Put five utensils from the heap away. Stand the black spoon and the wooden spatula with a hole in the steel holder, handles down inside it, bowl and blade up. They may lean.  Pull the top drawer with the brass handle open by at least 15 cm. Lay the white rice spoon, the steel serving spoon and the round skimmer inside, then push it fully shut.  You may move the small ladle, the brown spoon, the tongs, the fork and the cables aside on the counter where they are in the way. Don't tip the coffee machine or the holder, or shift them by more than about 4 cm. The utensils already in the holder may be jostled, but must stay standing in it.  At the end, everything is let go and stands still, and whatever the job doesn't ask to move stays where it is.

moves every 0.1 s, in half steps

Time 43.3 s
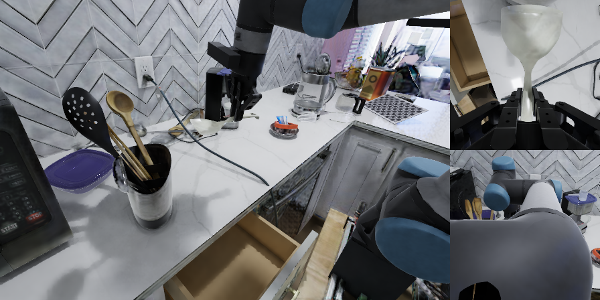C532 R509559380491599510447486584013

R492688369489468503490
R513692351487466502490
R539684340488466501490
R561668340488466501490
R576642350489470499490
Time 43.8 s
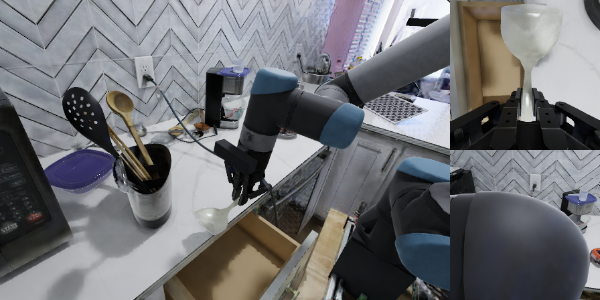C532 R516600346487599498428492568013

R580612373491472500490
R572580402492480498490
R550548438496486500490
R524520472498494499490
R506506492
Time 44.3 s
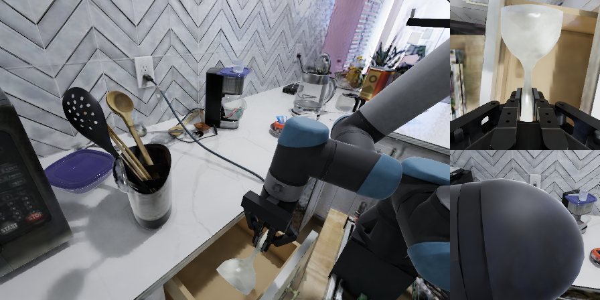C532 R528613329488599493420494559013

R501502498
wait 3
R497514496
R495524497498502499490
R493532496
R493532496497502496490
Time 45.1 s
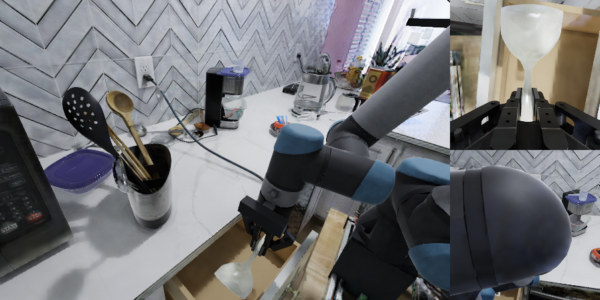C532 R527618329488599492420495560013

R496534495
R496534495
R496524498498502499490
R496524495
R495526497499502497490
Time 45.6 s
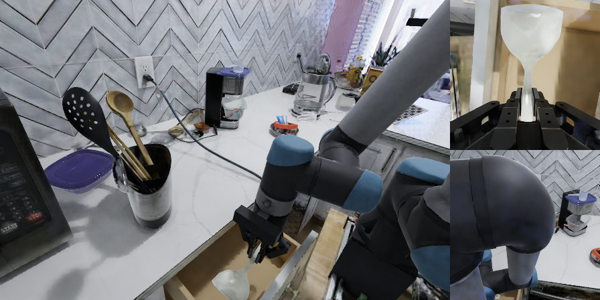C532 R525624328490599491421497561013

R493532496
R492532498499502497490
R493532496
R491532495497502496490
R493522496
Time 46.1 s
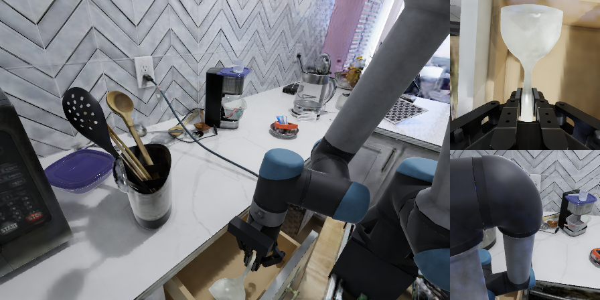C532 R524631327492599490421500561013

R492522498
R491524500500502500490
R491532500
R489532499500504500490
R491532500
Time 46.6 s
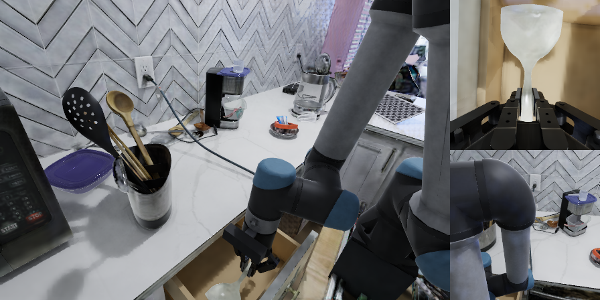C532 R522637327492599490422500563013

R489530499
R489530503503502504490
R486528506505504507490
R486528509505504507490
R486528509506504505490
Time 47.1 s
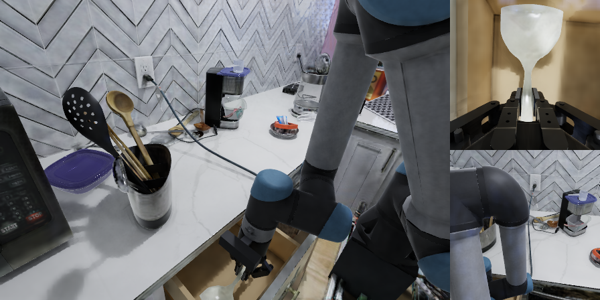C532 R519644328488599493424496564013

R488530510506504505490
R489524508504504505490
R488522510505502507490
R485520512506502510490
R483524516510504512490
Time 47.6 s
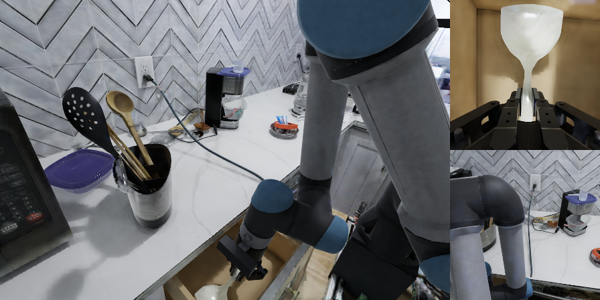C532 R516649331482598498426488566013

R484524517510506512490
R484526517510506512490
R486520513507504508490
R492520507
R497520501
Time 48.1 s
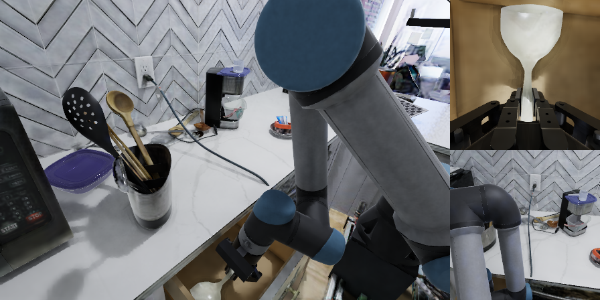C532 R513654334476597504429479567013

R500516500
R500506500
R500500500500500500519
R500500500500500500519
R500500500500500500519
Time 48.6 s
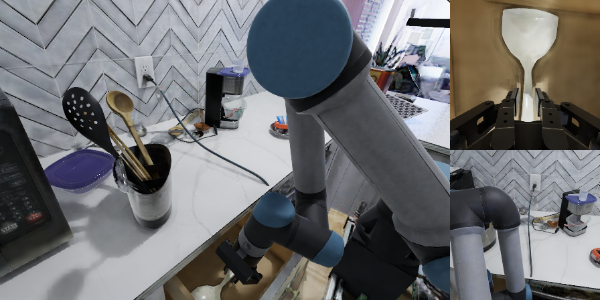C532 R513655334476597504429479567027

R500500500500500500509
hold
hold
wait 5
R517478489497500485500
R534456477493500469500
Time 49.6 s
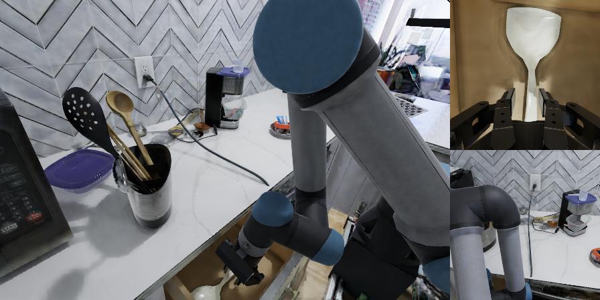C532 R514655333478598504428481567032

R541428474494498465500
R538420479495498470500
R528404490497498480500
R522392496499500488500
R512384511
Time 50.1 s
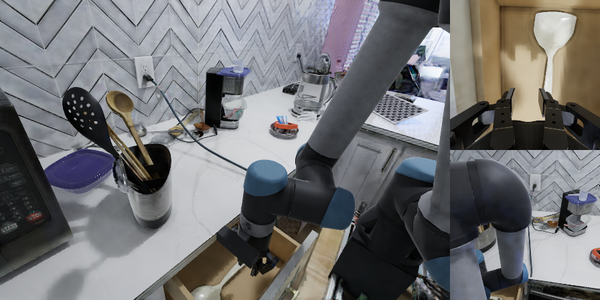C532 R523636329500600499425501567032

R506382523
R495390545498502504500
R486396556497504505500
R475410577496506507500
R470414588497508505500
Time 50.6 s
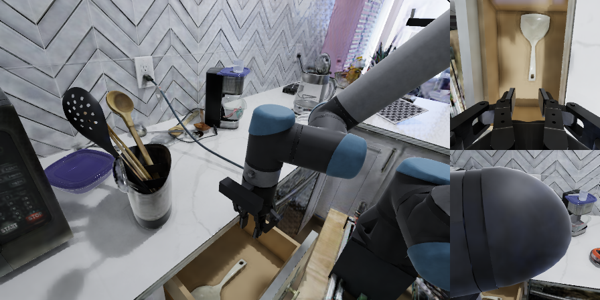C532 R521610341498600498427500569032

R467420598497508505500
R465420597495508504500
R464422599495508506500
R464422599495508506500
R466422600496508507500
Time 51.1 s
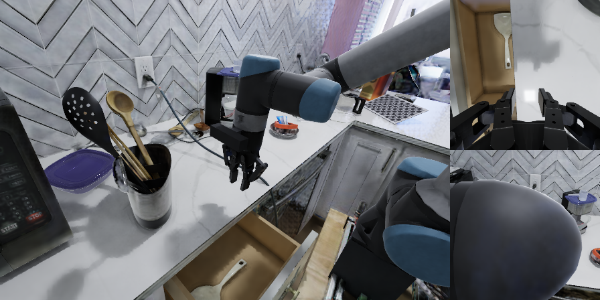C532 R513592363494600494432500573032

R466422600497508505500
R478448563498506504500
R490478528
hold
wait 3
R495496506
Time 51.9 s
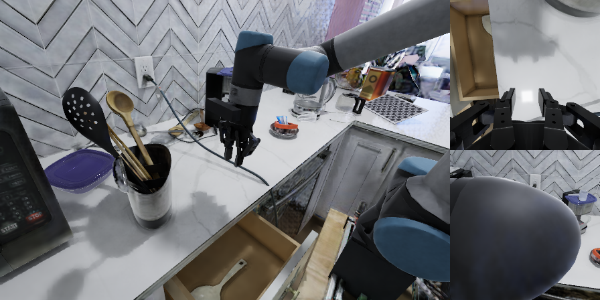C532 R510584373492599493434500575032

R479492518
R455486538500496500500
R429482558
R406480575501494498500
R390482589501494498500
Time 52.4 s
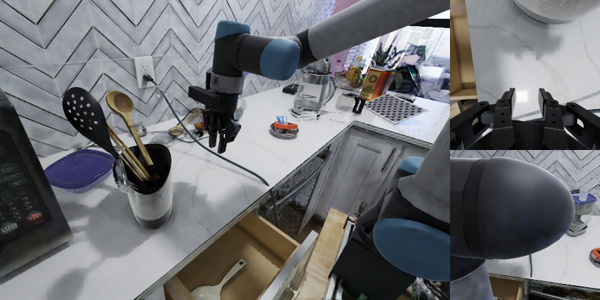C532 R496580385492600494432500573032

R377490596501492498500
R367498602501492498500
R361510606501492498500
R358522606501492498500
R360536603501490498500
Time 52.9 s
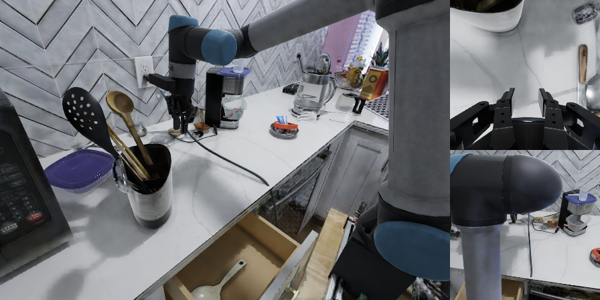C532 R464581410493600494428499569032

R368548596501490498500
R378556587499492497500
R388562575499492497500
R403564564501492498500
R419562550501492498500
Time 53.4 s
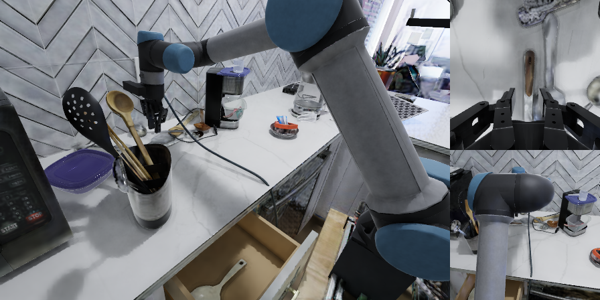C532 R438593429495600494424500564032

R437556539
R453546525
R472532515
R487516502
R496508498
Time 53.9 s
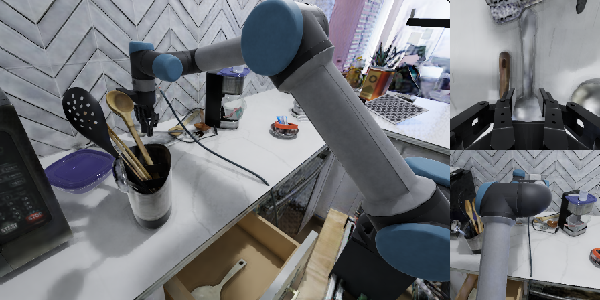C532 R430600434495600494423500564032

R500504496
R499504497
R500504496
R499504497
R499504497
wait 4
R500512500
R499524502
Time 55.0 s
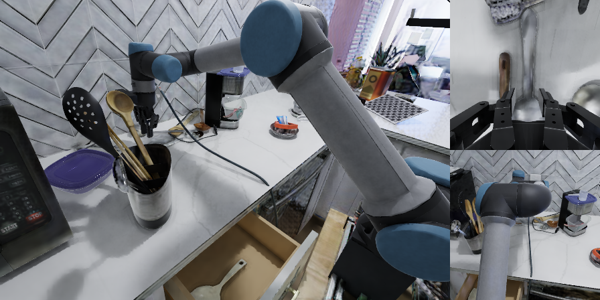C532 R430601434495600494423500563032

R498534504
R496536503500502500500
R499526502
R500526500
R501528498
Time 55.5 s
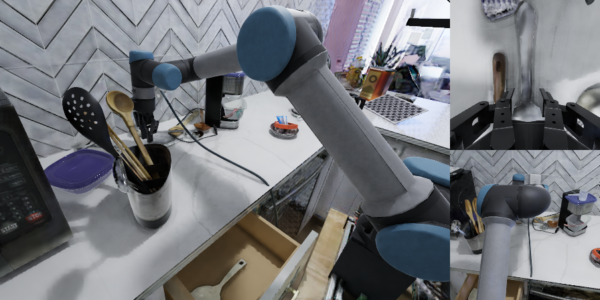C532 R429607434495600494423500564032

R501536498
R501528498500502500500
R501522498
R501518498
R501514498
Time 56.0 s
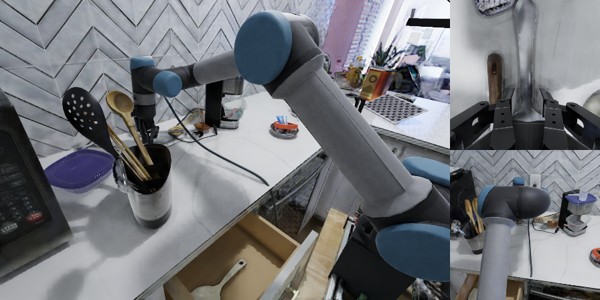C532 R429612434495600495424500565032

R503508499
R503504499501500498468
R503504499501500498468
R500502500500500500470
R501500498498500499483
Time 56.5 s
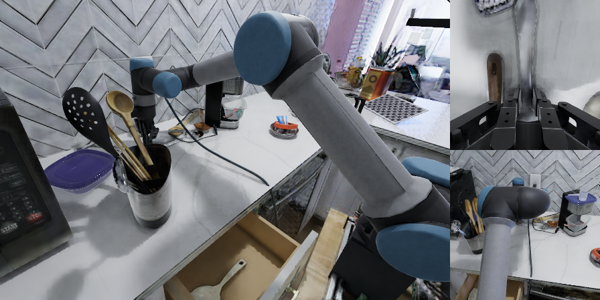C532 R429612434495600495424500565017

R501500498500500500482
R502500501500500500482
hold
hold
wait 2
R496486507488508510490
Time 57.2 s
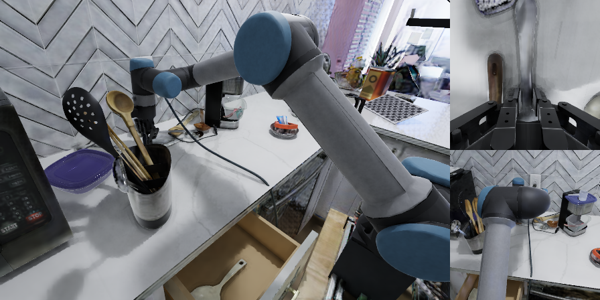C532 R429612434495600494424500565017

R492470511479514518490
R487456516473520526490
R487450516474518527490
R485458503483514520490
R480468492489508512490
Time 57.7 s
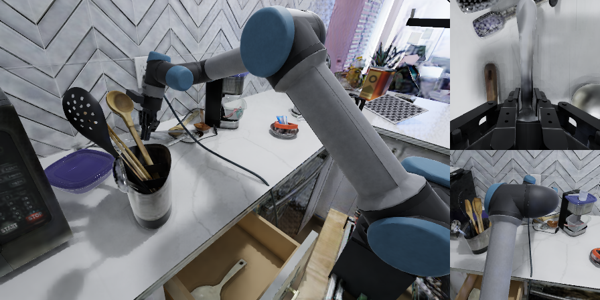C532 R426605436477595478432501574017

R478474482495504506490
R484478487497502505490
R485474490502518501490
R483464493504532497490
R484456492505544496490
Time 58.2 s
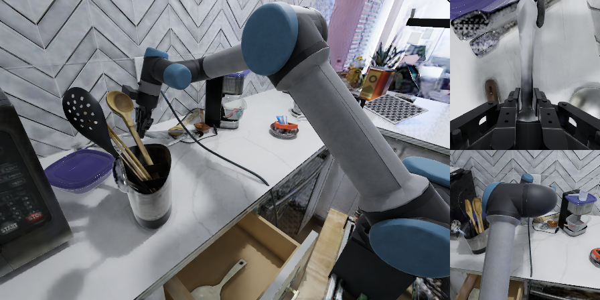C532 R423601433474594480444501583017

R489456490505542496490
R498458487505544494490
R504460488505542491490
R511464488504542488490
R515466488504542488490
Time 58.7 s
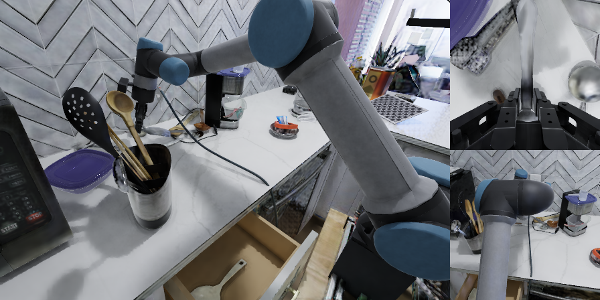C532 R424595431476597492475502597017

R522464484504540488490
R527462483504538488490
R538456479504532488490
R547452479504528488490
R565442475501520489490
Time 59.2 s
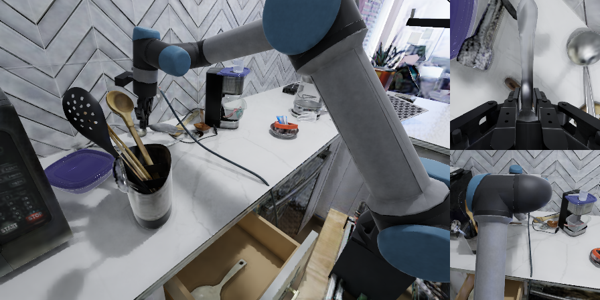C532 R432588428485599500502501600017

R577436473501514489490
R592426467500504491490
R597422465502496492490
R600418460500488496490
R598420455502484496490
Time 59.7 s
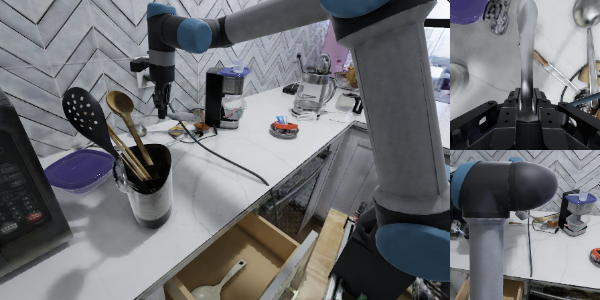C532 R453573419492600499501501600017

R597420449502478501490
R594422445502474501490
R594422445501470503490
R593422443501470503490
R593422443500470504490
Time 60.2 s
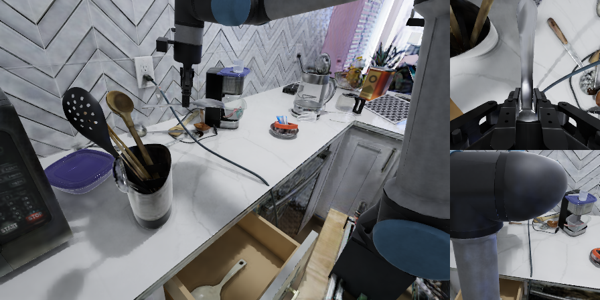C532 R475556406492600498479501598017

R591422442501472503490
R593424443501472503490
R594424441501470503490
R594424441499470502490
R593424443499470502490
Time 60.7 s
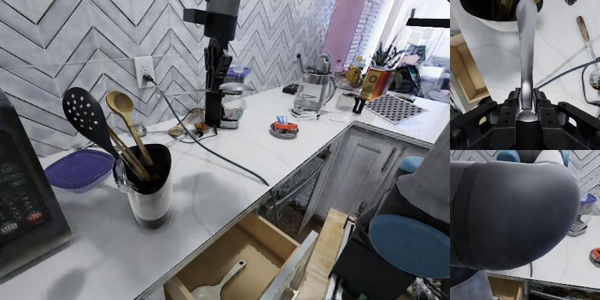C532 R496539393492600495457501590017

R560452464501482503490
R526478484501492503490
hold
hold
hold
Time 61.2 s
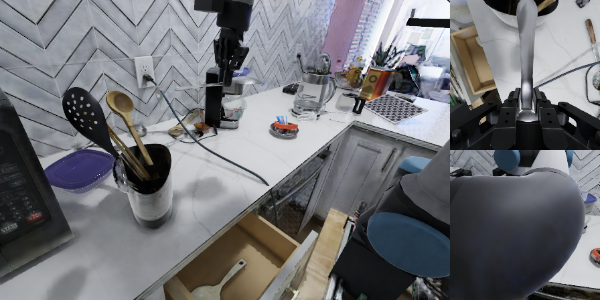C532 R501535390491599495452500588017

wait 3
R499508497
R495534488500498500490
R490570472500494500490
R488606453499488502490
R491636435499484502490
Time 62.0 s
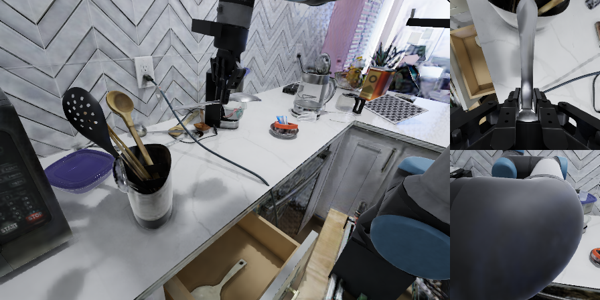C532 R500549384490599494448500585017

R501656417499482502490
R515670399499480502490
R533676386499480502490
R551672378499478502490
R570662372499480502490
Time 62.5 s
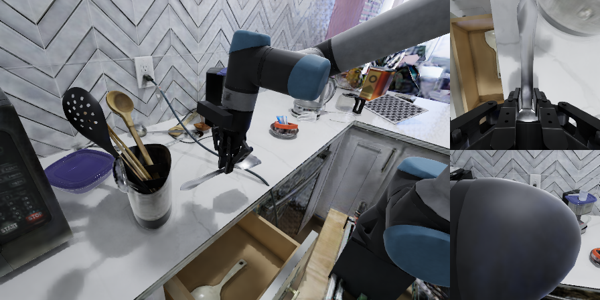C532 R506587360489599493435499576017

R582646374497480501490
R590626380497482501490
R590604394497482501490
R583580410499486502490
R569558432500488500490
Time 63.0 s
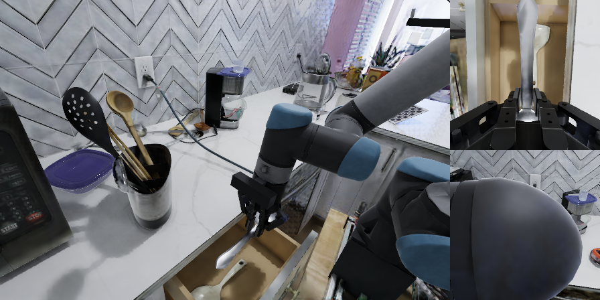C532 R526612336489599490426498567017

R546534456500492500490
R522516480
R505504494
hold
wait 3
R498514499
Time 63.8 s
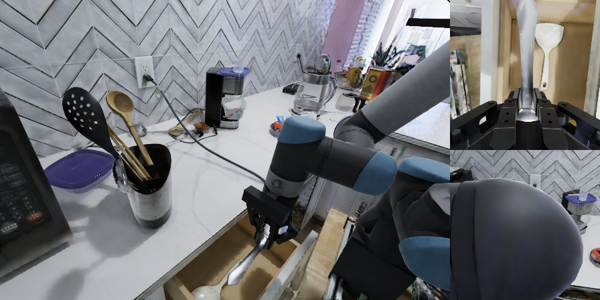C532 R530615332489599490424498565017

R496526498
R496534498498502499490
R498532499
R498534499
R497534501
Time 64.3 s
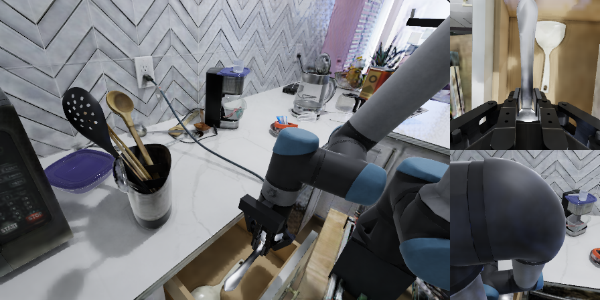C532 R529621332489599489425499566017

R498524499
R498524499498502499490
R498526499
R498534499497502501490
R498534499
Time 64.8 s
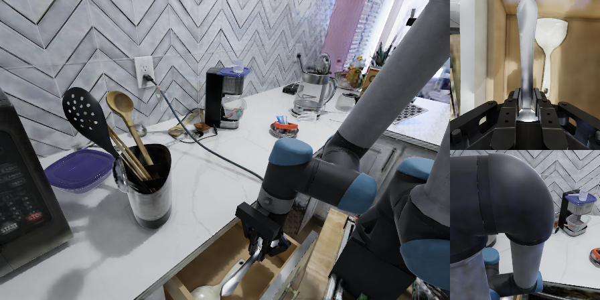C532 R527628332488599488425499566017

R498534499
R498534499500502500490
R500524500
R500524500498502499490
R498526499
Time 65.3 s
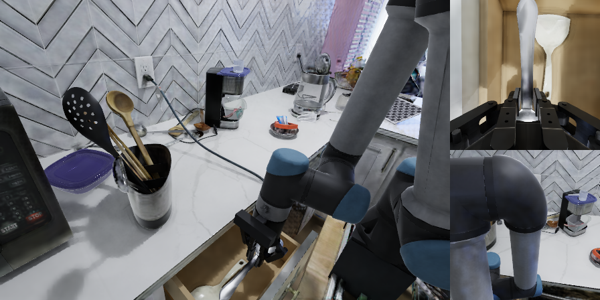C532 R527634332488599488426499567017

R497534501496502498490
R495534502
R495532502
R495532502499502497490
R497522501
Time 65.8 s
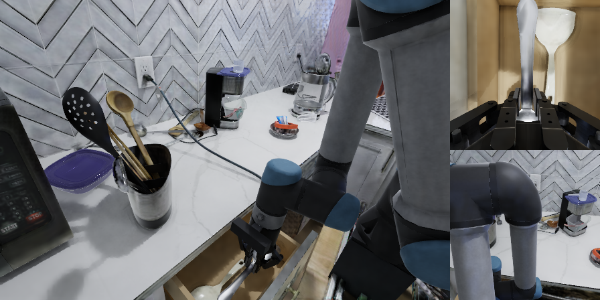C532 R526642333489599487427501568017

R495524502496500495490
R494526503494498495490
R494534503492498494490
R495532504494500495490
R495532504494500495490
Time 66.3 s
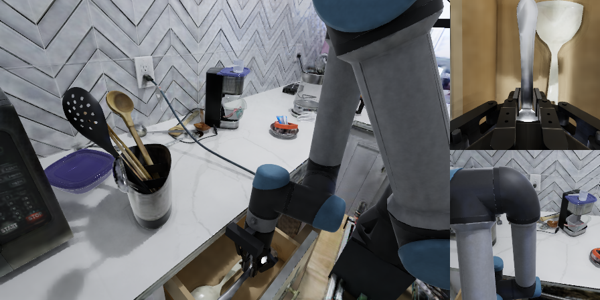C532 R525648333493598482426507567017

R495532506495500493490
R495524504496500495490
R498520504
R499520502
R500516500
